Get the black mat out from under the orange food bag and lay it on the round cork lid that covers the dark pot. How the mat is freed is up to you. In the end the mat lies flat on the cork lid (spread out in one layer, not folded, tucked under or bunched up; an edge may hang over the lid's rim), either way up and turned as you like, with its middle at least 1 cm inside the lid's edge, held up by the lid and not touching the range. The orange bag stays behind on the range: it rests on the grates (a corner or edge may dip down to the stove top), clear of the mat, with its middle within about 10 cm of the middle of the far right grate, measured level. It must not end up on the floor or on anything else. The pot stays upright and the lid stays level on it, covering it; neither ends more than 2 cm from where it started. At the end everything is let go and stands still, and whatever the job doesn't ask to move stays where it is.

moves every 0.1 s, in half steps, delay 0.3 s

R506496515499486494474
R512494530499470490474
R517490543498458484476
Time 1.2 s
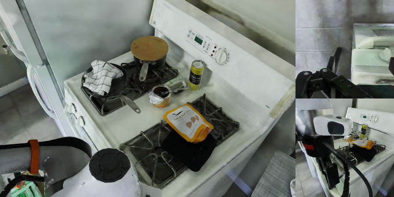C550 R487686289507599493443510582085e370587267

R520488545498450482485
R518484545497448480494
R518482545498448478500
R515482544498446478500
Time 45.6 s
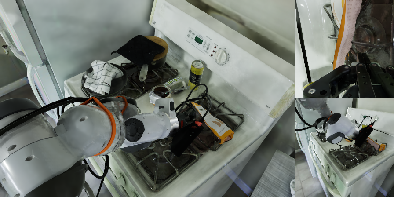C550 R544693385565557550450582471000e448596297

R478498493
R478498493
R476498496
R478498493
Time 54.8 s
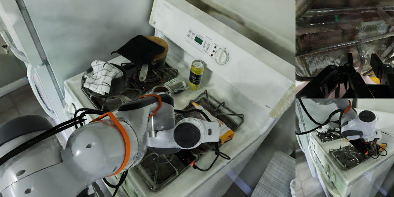C550 R547705383527578557435471570032e452598289

R500500500500500500480
R500500500500500500489
R500500500500500500491
R500500500500500500491
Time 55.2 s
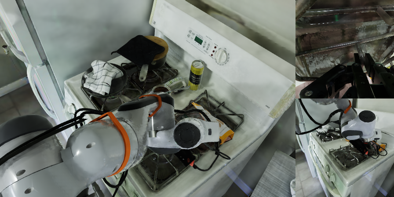C550 R547705384527578557435471570010e452598289

R500500500500500500491
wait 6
R493500498500502500491
R486500495500506500491
R480500493500510500491
R473500490500512502491
R466500488499512502491
R459500486499514504491
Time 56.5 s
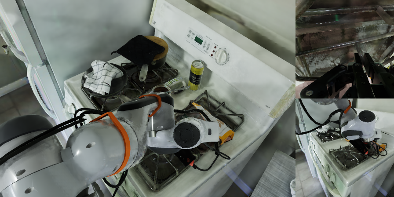C550 R547705384528577557435471571010e452598289

R455500485499514504491
R452500483499514504491
R456500482497512505491
R456500482497510505491
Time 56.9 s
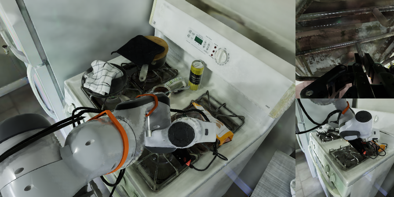C550 R546705384531577556439471574010e451597290

R458500480497512503491
R460500481499510502491
R465500482499508502491
R471500483499506502491
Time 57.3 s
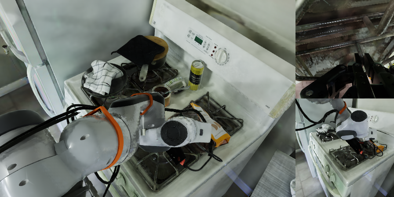C550 R543705383533577555442471576009e449596291

R475500482497504505491
R477500481497504505491
R479500483
R482500486
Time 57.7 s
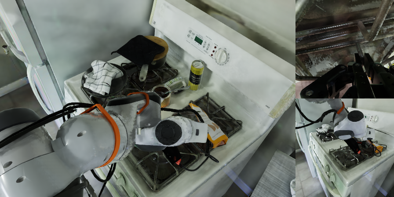C550 R541705383535577554444471578009e448595291

R489500490
R495500495
hold
hold
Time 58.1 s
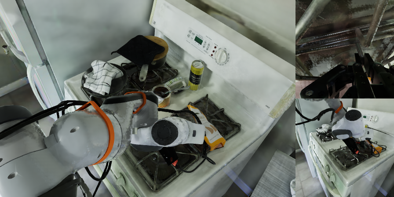C550 R539705381535578552446471579009e446593292

R503500503
R503500505
R503500505
R503500505
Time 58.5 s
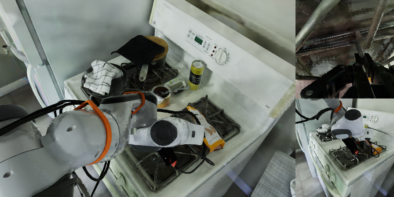C550 R538705380534578552446471579009e445593291

R503500505
R503500505
R503500505
R505500505
R505500503
R505500503
R505500503
R505500503
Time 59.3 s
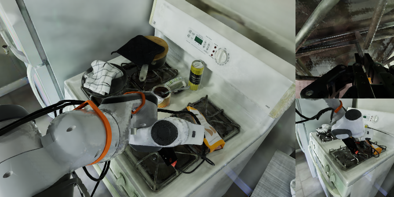C550 R538705381534578552446471579009e445593291

R505500503
R505500503
R505500503
R500500502501500498515
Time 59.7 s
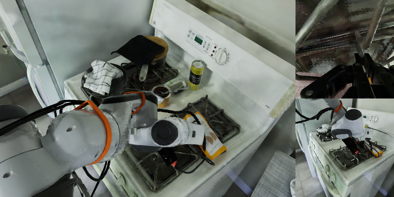C550 R538705381534578552446471579009e445593291

R498500499501500498515
R491486490501500498515
R484474479500500498507
R478464469
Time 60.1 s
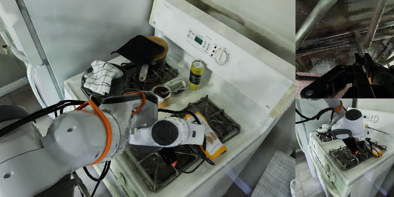C550 R538705381534578552446471579017e445593291

R469460460
R461458452493496498500
R456458447491496496500
R455454443491496496500
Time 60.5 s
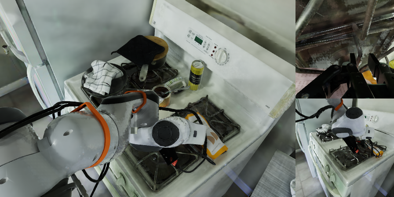C550 R539700380534576555447467578024e442591289

R456452439489496497500
R459450436487496497500
R465468445484498496500e355466613
R471464443480498495500
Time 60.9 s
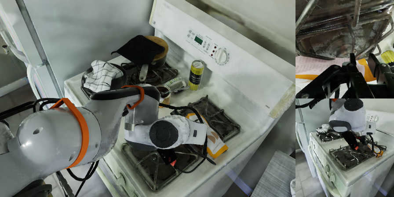C550 R536689377534575558447465577024e432587289

R476452444480500495500
R484428438482500494500
R490412435483502492500
R488406437486504493500
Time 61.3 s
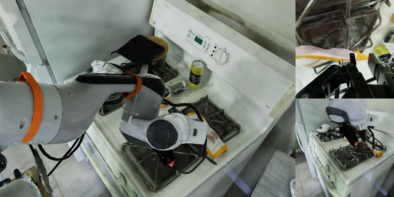C550 R533680373531575558446464576024e416582299

R487440450489506497500
R486474462491506498500
R487504472494504500500
R488518476494504501500
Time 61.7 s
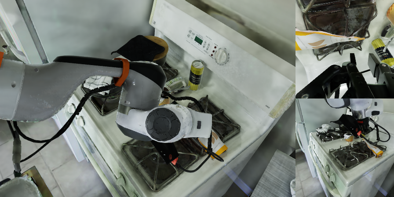C550 R533664367533576556444469576024e402583311

R490524476497504503500
R490524476497504503500
R491522480496504501500e487506516
R493514487e487506516
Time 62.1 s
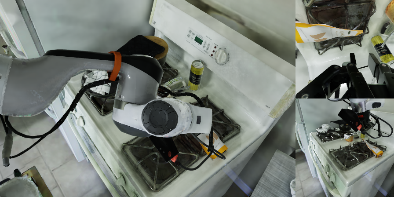C550 R533662366534577555444470577024e398584313

R496506493
R499502496
hold
hold
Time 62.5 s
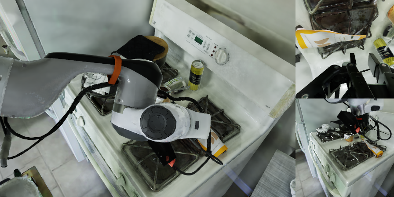C550 R531665363534578553445470578024e397584314

hold
R504502501
R504502501
hold
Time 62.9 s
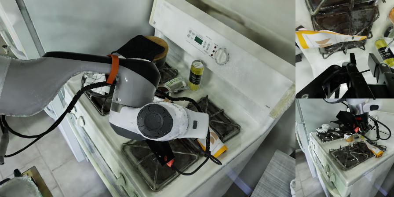C550 R531665363535578552446471579024e395585315

hold
R503498503
R503498503
R503496503
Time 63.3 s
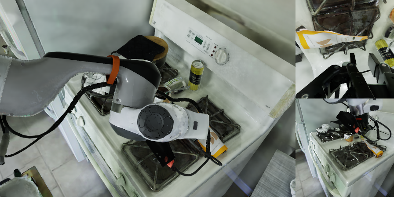C550 R531665363535578552445471579024e396585315

R503496503
R503496503
R503496503
hold
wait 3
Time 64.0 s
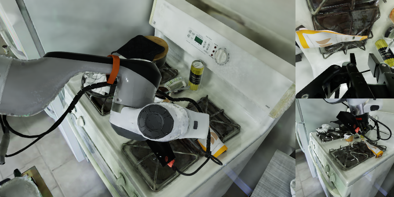C550 R531665363535578552445472579024e396585315

hold
hold
hold
hold
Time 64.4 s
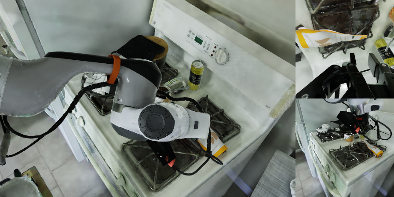C550 R532665363534578553445471578024e396585315

R504508491496486499514
R512514482491472496514
R518520475488460495511
R524522471486454495500
R526524473488450495500
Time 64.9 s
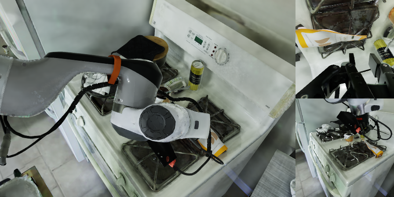C550 R532665363533578553441473576036e398584314

R525522475488448495500
R523522478489448497500
R522522480489448497500
R522522482489448497500
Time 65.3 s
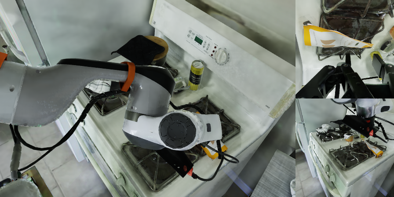C550 R535669357523581553424481562038e407583307

R521522484491448496500
R519522487491448496500
R519524487493446496500
R516526490491446498500e592536398
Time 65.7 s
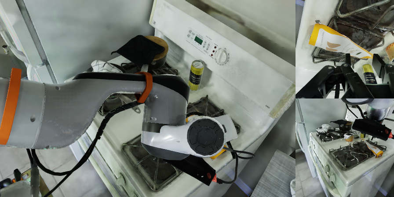C550 R539672352513585550410489543038e419582294

R513528495491446498500
R507528502491448496500
R504530507490450494500
R499530513493464481500
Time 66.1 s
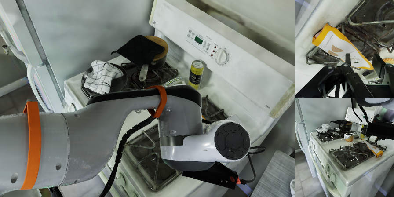C550 R543674347504588547402494519038e430585281

R496530516498474468500
R490530517499484457500
R479534516498490453500e430466540
R469542508495494450500e425464546
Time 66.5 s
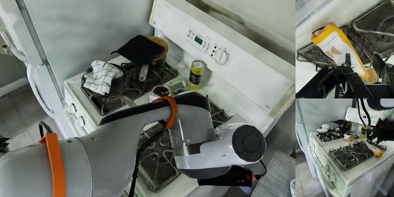C550 R546676347502588548400503499038e434588275

R466550503492496451500
R463560499492496452500
R463566499492496452500
R462562504496494453500
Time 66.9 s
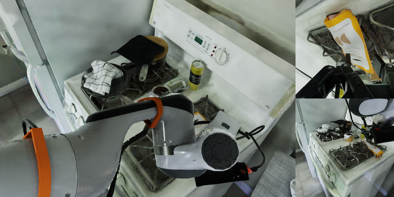C550 R546674351523581555404529496038e429585275

R460556512501492454500
R457548517506490459500
R454546522509488463500
R456544523507488471500
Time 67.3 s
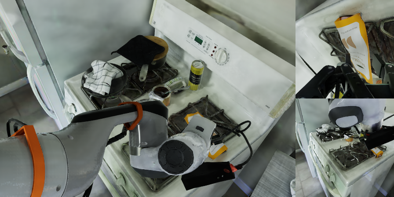C550 R545678350544573552416554494038e426585271

R455546526507486471500
R458544529507486469500
R458544531505486472500
R460542531506488482500
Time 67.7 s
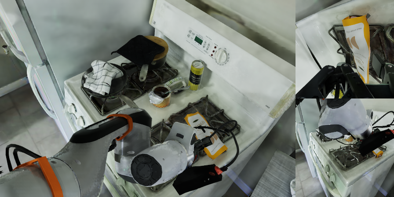C550 R544680350556562555428570495038e432590261

R464538528504490493500
R469532524501490498500
R472528521498492499500
R474528521496492499500
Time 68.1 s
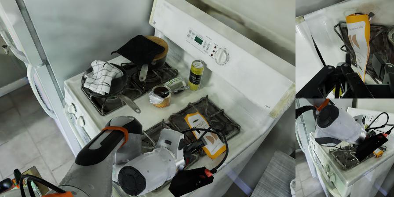C550 R542682351562553558437577496038e439597253

R474528519496494499500
R477524516496494499500
R484518510
R493510504
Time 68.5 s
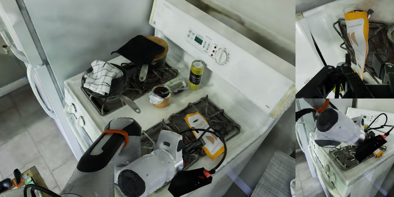C550 R541683353561553559437578495038e441600251

hold
hold
hold
hold
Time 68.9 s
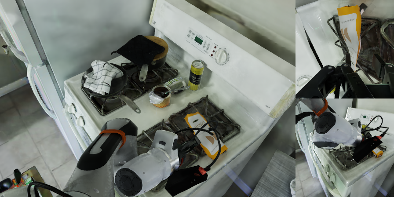C550 R538685354560554560438578492038e442600251

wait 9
R511508512504502501500
R520520524507502502500
R527528534509500504500
R532532544509500504500
R532528544507500502500
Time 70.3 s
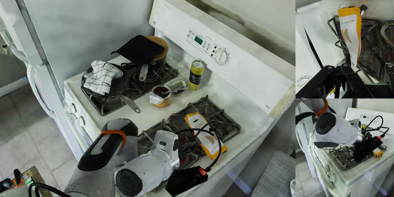C550 R540686354560553559437578493038e444602252

R533524541
R526512530
R525508527
R524506523
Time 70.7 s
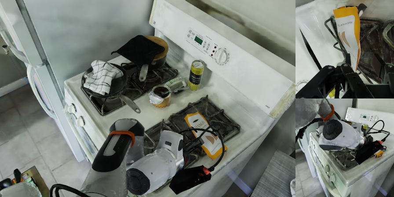C550 R543691359559553561436576496038e451606253

R524508523
R519504520
R518502520e516504523
R517502518e514502523
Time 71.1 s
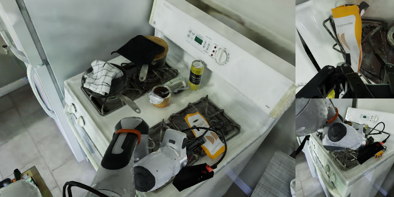C550 R546694362558553561435576496038e455609255

R519502518
R519500520
R519498520
R515496517
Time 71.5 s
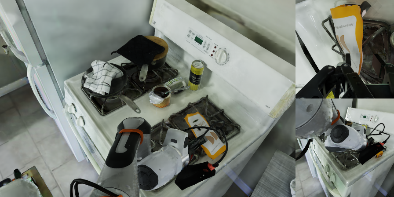C550 R547695363558553562436577494038e457610257

R512496514
R509494510
R508494508
R508494508
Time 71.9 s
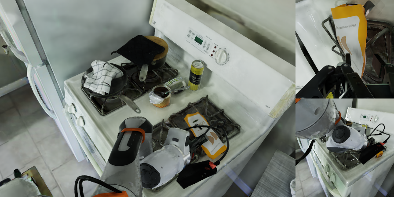C550 R549696365558553562437577494038e458610258

R508492508
R506494509
R503494505
R503494503
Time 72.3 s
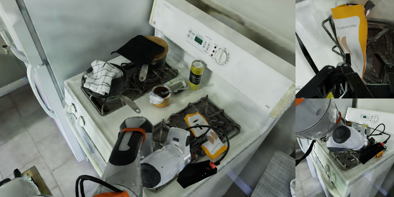C550 R549696365559553562436577495038e458611259

R502496500
hold
hold
hold
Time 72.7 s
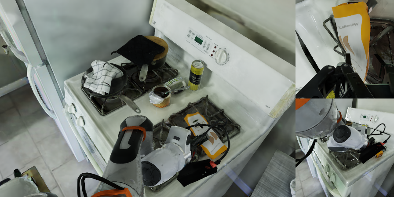C550 R550696366559552562436577497038e459611260

hold
R498498499500500500462
R498498499500500500462
R498500499500500500465
R498500499500500500474
R494504500499500502481
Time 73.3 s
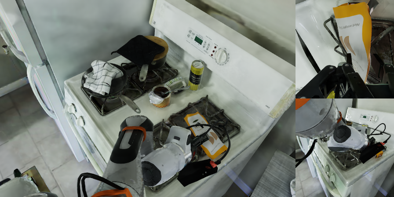C550 R550695366559552562436577497026e459611260

R494504500499500502484
R494504500499500502484
R494504500499498502485
R494504500
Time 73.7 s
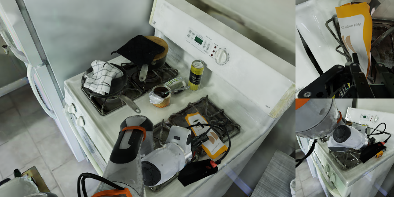C550 R550695366560551561437577497016e459611260

R494504500
R494504500
R494504500
R494504500
R494504500
R496504499
R496504499
R496504499
R496504499
R496504499
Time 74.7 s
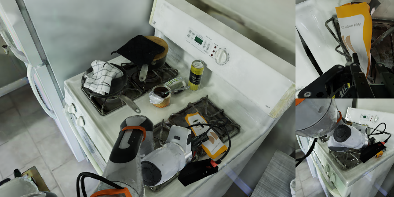C550 R550695366559552562437577496016e458610260

R496504499
R496504499
R495496497
R492488494
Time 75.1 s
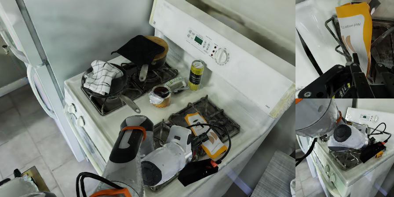C550 R550695366559552562436577496015e458610260

R490476492
R492466492
R496452493
R501440496
R505430497500504494490
R512422497500504494490
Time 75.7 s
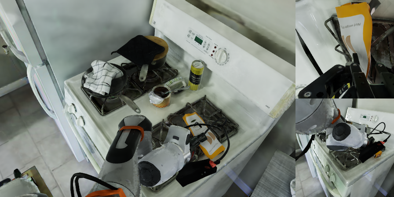C550 R547693365557553562434575495015e455607259

R516434498500504492490
R520448497500504492490
R520462497502504493490
R520466499502504493490
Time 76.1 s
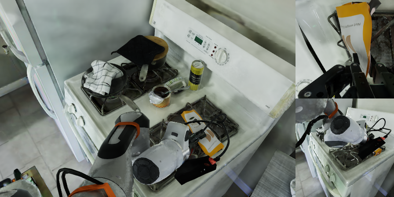C550 R546687365556554562434575495015e451603259

R520466499504504493490e495494505
R523466500504504493490
R521468501502504491490
R518476499502504493490
